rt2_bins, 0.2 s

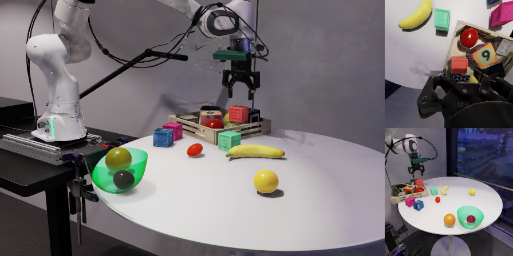R 576 334 143, 1 -1 -100, -100 8 -1, 83. Camera 1177 -891 375, -54 81 -25, 83 55 0

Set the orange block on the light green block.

0 128 127 125 129 128 129 16
